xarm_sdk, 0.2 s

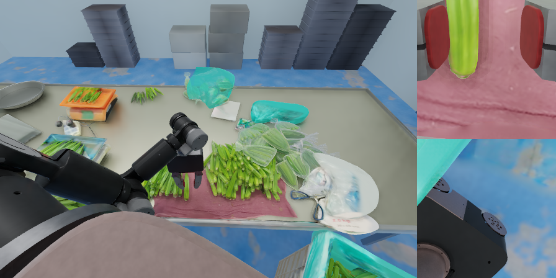R 143 -562 66, 0 0 -100, -79 -61 0, 106. L 378 337 63, -1 1 -100, 53 -85 -1, 50. Base. Head 30 48. Camera 66 41 862, 57 34 -74, 50 -86 -1
right.set_servo_cartesian([142.8, -562.3, 66.4, -179.8, 0.0, -52.5])
right.set_gripper_position(850)
left.set_servo_cartesian([377.8, 336.6, 62.7, -179.4, 0.1, 32.0])
left.set_gripper_position(405)
base.move(0.0, 0.0, 0.0)
head.move(30.0, 48.0)

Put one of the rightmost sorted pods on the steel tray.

right.set_gripper_position(848)
left.set_servo_cartesian([377.7, 336.6, 62.6, -179.3, 0.2, 32.0])
left.set_gripper_position(398)
base.move(-0.1, 0.1, 0.0)
head.move(29.9, 48.0)
